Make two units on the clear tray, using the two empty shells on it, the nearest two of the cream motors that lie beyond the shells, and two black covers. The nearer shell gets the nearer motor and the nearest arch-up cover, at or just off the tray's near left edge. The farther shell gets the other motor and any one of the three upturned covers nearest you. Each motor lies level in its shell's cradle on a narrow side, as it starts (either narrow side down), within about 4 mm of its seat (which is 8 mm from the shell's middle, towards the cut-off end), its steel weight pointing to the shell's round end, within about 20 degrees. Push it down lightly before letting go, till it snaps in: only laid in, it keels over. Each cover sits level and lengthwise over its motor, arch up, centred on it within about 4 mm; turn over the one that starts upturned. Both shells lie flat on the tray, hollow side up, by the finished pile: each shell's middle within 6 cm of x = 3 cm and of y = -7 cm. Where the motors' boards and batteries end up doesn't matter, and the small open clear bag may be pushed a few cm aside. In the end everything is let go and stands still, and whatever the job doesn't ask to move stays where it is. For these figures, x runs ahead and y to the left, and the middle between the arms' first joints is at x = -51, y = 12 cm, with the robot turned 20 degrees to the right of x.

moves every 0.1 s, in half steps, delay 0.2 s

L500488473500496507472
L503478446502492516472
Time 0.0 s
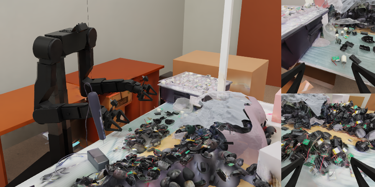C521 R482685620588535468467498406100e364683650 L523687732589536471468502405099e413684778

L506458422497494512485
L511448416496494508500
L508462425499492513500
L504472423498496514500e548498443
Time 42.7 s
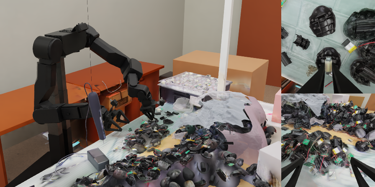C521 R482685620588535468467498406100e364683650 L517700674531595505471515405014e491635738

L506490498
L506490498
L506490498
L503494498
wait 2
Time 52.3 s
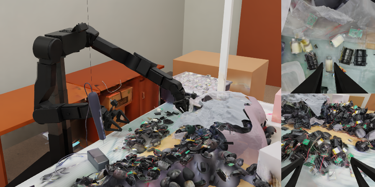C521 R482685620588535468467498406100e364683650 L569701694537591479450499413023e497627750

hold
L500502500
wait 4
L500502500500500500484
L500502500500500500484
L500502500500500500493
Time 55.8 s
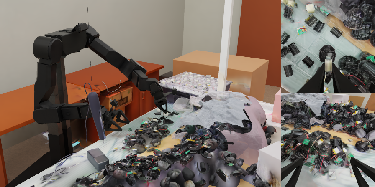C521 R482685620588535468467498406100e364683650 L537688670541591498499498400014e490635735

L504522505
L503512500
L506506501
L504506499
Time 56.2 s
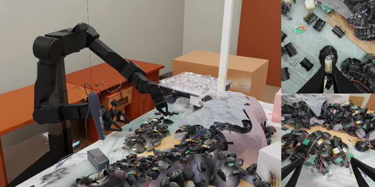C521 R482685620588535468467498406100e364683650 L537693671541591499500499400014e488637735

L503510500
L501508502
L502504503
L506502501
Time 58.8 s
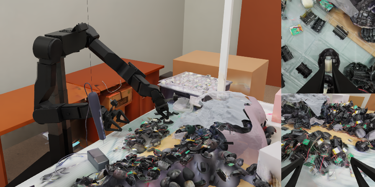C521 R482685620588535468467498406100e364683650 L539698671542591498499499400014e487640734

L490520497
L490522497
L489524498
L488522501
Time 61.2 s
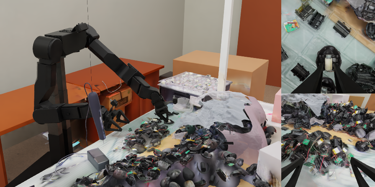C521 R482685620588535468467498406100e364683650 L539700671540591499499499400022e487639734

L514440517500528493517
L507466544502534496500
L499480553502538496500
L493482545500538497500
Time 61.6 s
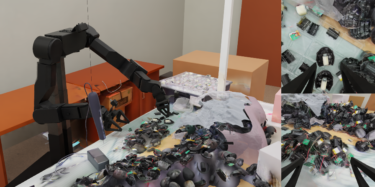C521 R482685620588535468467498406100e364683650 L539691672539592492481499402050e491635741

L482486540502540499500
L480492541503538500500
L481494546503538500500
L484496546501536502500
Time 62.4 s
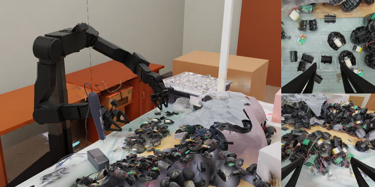C521 R482685620588535468467498406100e364683650 L533688686527593474431500427050e495630771

L486500549503534500500
L489500550503532500500
L488504548503534500500
L489506547503534500500
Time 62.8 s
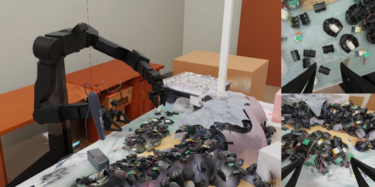C521 R482685620588535468467498406100e364683650 L529689694518593469414499449050e494628781

L495506548503534500500
L503504549503532498500
L514516539503514498500
L518524524
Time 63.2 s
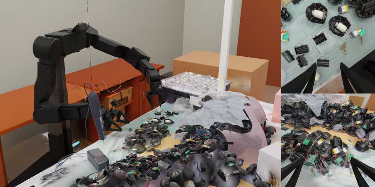C521 R482685620588535468467498406100e364683650 L523691700506593465403498477050e493625787

L511526512
L506522508
L498520504
L496520501e495516496
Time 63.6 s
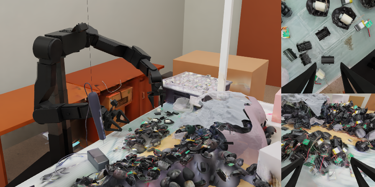C521 R482685620588535468467498406100e364683650 L526694704508593465403499476050e493625788

L497520500
L499518498
L502510499
L502506499
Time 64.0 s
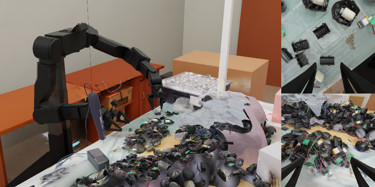C521 R482685620588535468467498406100e364683650 L525698704507594466403499476050e492627788

L499508498
L499508498
L500506500
hold
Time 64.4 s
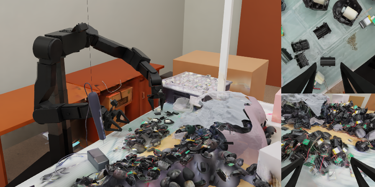C521 R482685620588535468467498406100e364683650 L526699704508594466403499476050e492627787

hold
hold
hold
hold
hold
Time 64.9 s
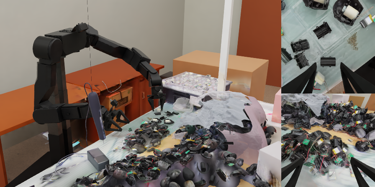C521 R482685620588535468467498406100e364683650 L526699704508594466403499476050e492627787

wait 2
L498508501
L501514504
L499518506
L501512504
L500512503
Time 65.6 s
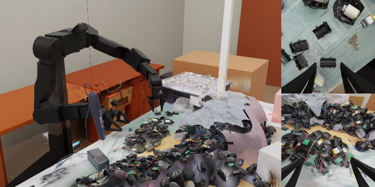C521 R482685620588535468467498406100e364683650 L526701704508594466403500476050e492628787

L500512500
L498512501
L498510501
L500508503
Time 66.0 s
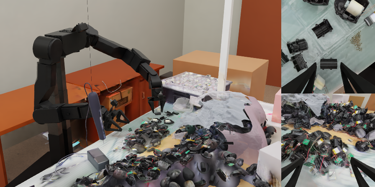C521 R482685620588535468467498406100e364683650 L526703704508594466403499476050e492629787

L500506503
L498504501
hold
hold
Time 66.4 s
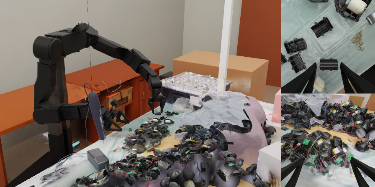C521 R482685620588535468467498406100e364683650 L526704704508594466403499476050e492629786

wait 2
L500500500502500499479
L500500500502500499479
L499500498500500500490
L499498498500500500495
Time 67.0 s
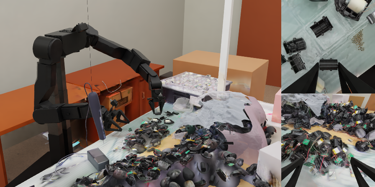C521 R482685620588535468467498406100e364683650 L526704704508594466403500477036e492629786

L499498498500500500495
L500500500500500500495
L500500500500500500505
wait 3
L506482498
L509464496
L511436485499506498500
L518408470496512495500
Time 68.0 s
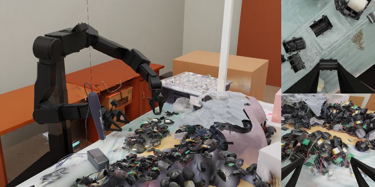C521 R482685620588535468467498406100e364683650 L525704705506595468403499477036e493628786

L516404454494522495500
L505418445495530496500
L493446431499532498500
L495464427500532497500
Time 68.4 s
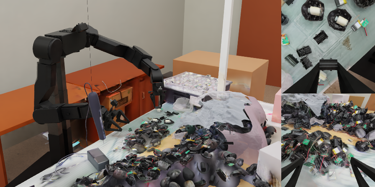C521 R482685620588535468467498406100e364683650 L525689698502594466400499492036e496622782

L496482429502530499500
L500490431502526499500e511496423
L507494458500514497500e504502450
L507502458499512498500
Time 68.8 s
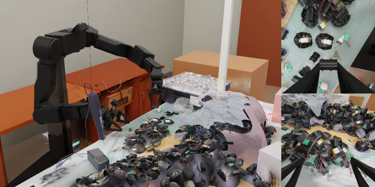C521 R482685620588535468467498406100e364683650 L520686683493595468402499518036e499620769

L506512464502518499500
L507512458502516499500
L507512473500508497500
L519520499
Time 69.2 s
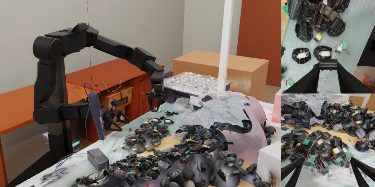C521 R482685620588535468467498406100e364683650 L518688674489594469405499531036e499620759

L518524512
L513520511
L502516503
L500518503
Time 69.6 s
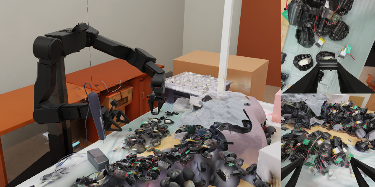C521 R482685620588535468467498406100e364683650 L521691673491594468405501530036e499620754

L500520503
L501520504
L501516504
L501512502
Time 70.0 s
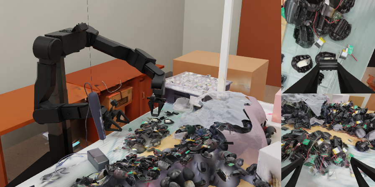C521 R482685620588535468467498406100e364683650 L521694673491594468405501530036e499621754

L501510502
L501508502
L501506504
L501506504
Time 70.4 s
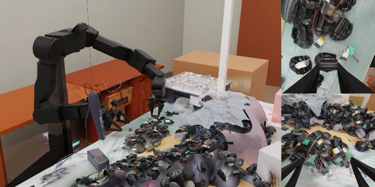C521 R482685620588535468467498406100e364683650 L521695673491594469405501530036e499622753

L501504504
L501504504
L500504503
L502502503
hold
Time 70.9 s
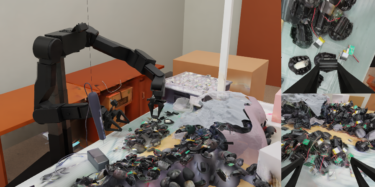C521 R482685620588535468467498406100e364683650 L520696673490595469405500530036e498622753

hold
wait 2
L501508504500502500500
L502514506498506501500
L501518509
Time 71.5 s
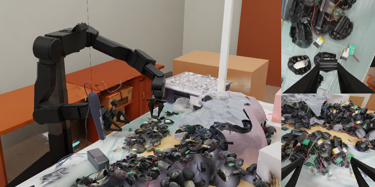C521 R482685620588535468467498406100e364683650 L521696674490594469405501531036e498622753

L501512504
L494512499
L496514498
L496512498
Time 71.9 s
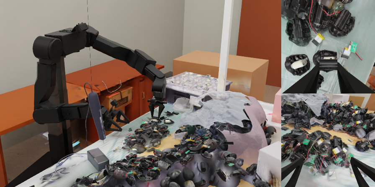C521 R482685620588535468467498406100e364683650 L521698675490594468405500532036e498623753

L496516498
L498520497
L497516500
L496506498
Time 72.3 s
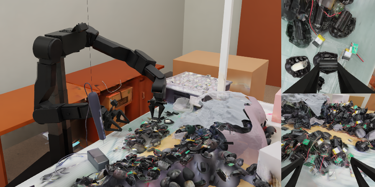C521 R482685620588535468467498406100e364683650 L521700675489594468405500533036e498623752

hold
L498500497
L496502498
L498500497
L496500498
L498500497
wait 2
L499498498
L499494498
L499494498500502500528
L499496498499502498528
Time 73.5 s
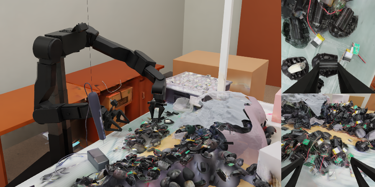C521 R482685620588535468467498406100e364683650 L521701675489594469405500533036e498623751

L502494499499500498518
L502494499
L502494499
L503494500
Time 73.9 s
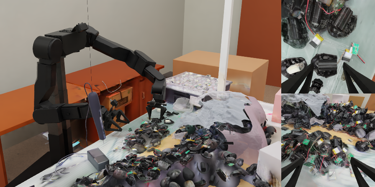C521 R482685620588535468467498406100e364683650 L521701675489594469406500533063e498623751

L504494502
R519498523497490510460 L510480497
R537496548494480516460 L515466494
R543482543494482509460 L516466491
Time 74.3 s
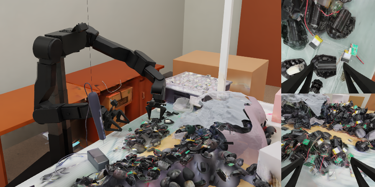C521 R481686622587539470469497405085e366684650 L520701674489595469406500534063e498623751

R541482537493482510479 L519448499492498499500
R543490546490478517494 L509438509486496501500
R537490538492482513500 L510448517487496499500
R540488538494482512500 L504460536481496501500
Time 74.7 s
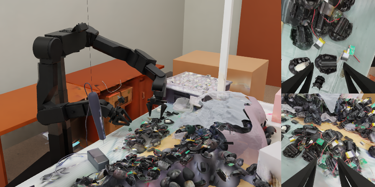C521 R490685632586548482484491402043e373684647 L521693673488593465406500533063e499621755

R541498547493478517500 L488464541472494503500
R540492538494482512500 L486476542477494502500
R540492535494484512500 L475490550479494505500
R541504550494478519500 L470482544472494505500
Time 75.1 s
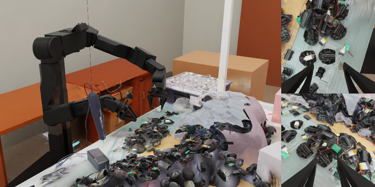C521 R497682641583555490498486401043e383683643 L522685680490586451404504528063e498621769

R540500542495482514500 L476480539477498502500
R543494543495484511500 L487484551481494501500
R544504557496478518500 L480474544472492503500
R540498552498482514500 L479482542478496504500e466524569
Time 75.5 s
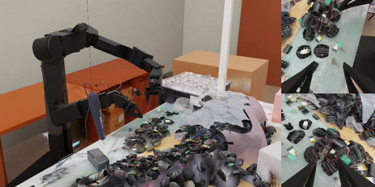C521 R503683648576564497512481403043e394680640 L518681687490576435403506523063e494625785

R544494547497482512500 L482490550481494504500e462522567
R543504556496478518500 L482478543471492504500
R541502547498482514500 L482484543481496501500
R543496553498482514500 L493492545482492503491
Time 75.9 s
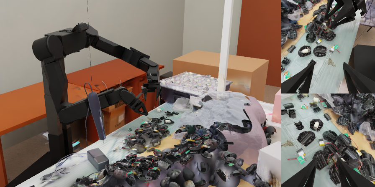C521 R510684658568574505528480406043e406677639 L513675693490560421402508518063e488628797

R541506554495478521500 L490482534472492503491
R541500550498482514500 L487494534481494504495
R542494548497484512500 L494500539482492503500
R540506555495478521500 L497488530472492503500
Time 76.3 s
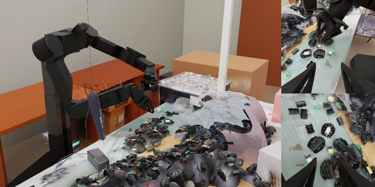C521 R519682667559580511542481411043e419672640 L511673701493547412401507512053e481630807

R538502549496482515500e567454494 L494496529481494504500
R542500548495484514500e570446494 L496502532484492504500
R537518548490478520500 L497490530475492503500
R532520534494484519500 L497500530482494503500
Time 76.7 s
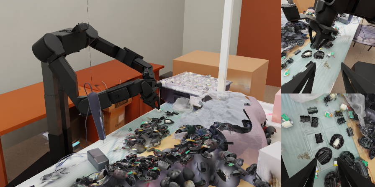C521 R525683677549586516556484418043e432664642 L510670704496529404400507506053e476632812

R533520550497484517500 L498502531485492503500
R532534548496482518500e564438518 L498494528480492502500
R533538543494484519500e567428518 L496498532482492503500
R520524518491490511500 L499504523491494501500e479512512
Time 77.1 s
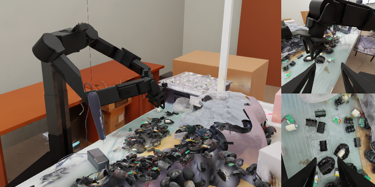C521 R532687686536591520567489427043e443655643 L509667708500512401400505501053e472634816

R505530506497498507500 L498498521488496501500e478514511
R498536501 L498490521480494502500
R494540502 L495502521484494504500
R495534504 L496508518490496503500
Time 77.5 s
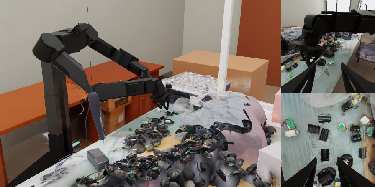C521 R535691688532593519571490430043e449647645 L508665712503500400400504497053e468636818

R494528505e505492496 L501502519488494501500
R493522507e506490495 L505498521487494502500
R496516498 L501504522488494504500
R499514488 L502506520490494503500
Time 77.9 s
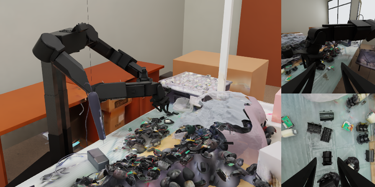C521 R534696691531593519572491431043e450647645 L507664714505488401400502494053e465638820

R501512487 L501508519491494504500
R499512488 L505508514
R499514488 L506508508
R500510490 L506506505
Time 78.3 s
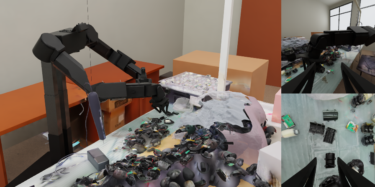C521 R534698691531593520572491431043e450647645 L506663717508481402400500492053e464639820

R499508488e504492492 L506506505
R500506490 L507506507
R502502486 L504504505
R504498485 L501504504
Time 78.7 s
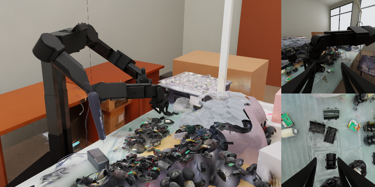C521 R533699691530593520572491431043e450646645 L507664717508482402400500492053e463639820

R503498488
R503500490
R502500496
hold
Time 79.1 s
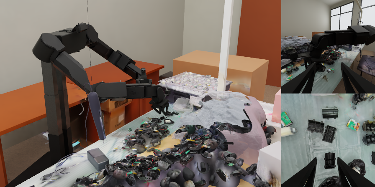C521 R534699689531593519572491431043e450646645 L507664717509482402400499491053e463639821

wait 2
R499478488500500500492
R499456478500502500492
R505468486
R510488503504498495500
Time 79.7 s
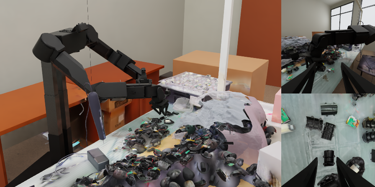C521 R533697686528595516571491430035e450646644 L507664718509482402400499491053e463639821

R501508512
R499512508
R499514508
R497516510
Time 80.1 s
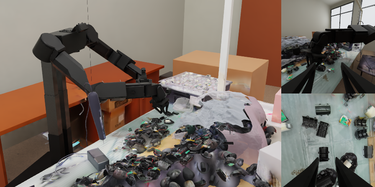C521 R534696685531593518570491430035e450645642 L507664718509482402400499491053e463639821

R495512511e504492499
R497508512e506492498
R499502506
hold
